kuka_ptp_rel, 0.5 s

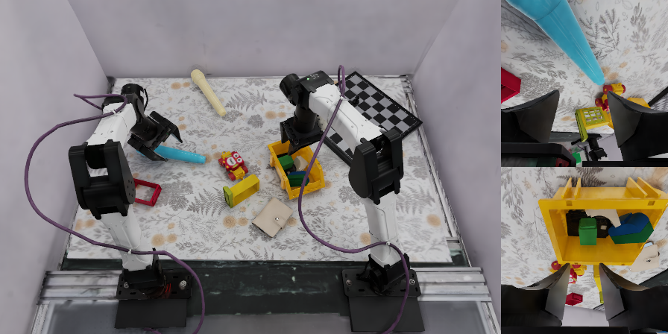R joints 28 126 119 -81 1 97, 376 -76 118, 4 -2 -100, -94 -35 -3, 42. L joints 6 111 87 -55 12 -45, 390 288 91, 22 -19 -96, 74 -60 29, 70. Camera -174 35 950, 50 1 -87, -1 -100 -1

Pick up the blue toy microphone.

R: PTP_REL {A1 -0.13, A2 0.02, A3 -0.07, A4 0.12, A5 0.00, A6 -0.13}
L: PTP_REL {A1 1.40, A2 14.03, A3 19.40, A4 -10.00, A5 -2.04, A6 -11.20}
L: GRIP(70.9)
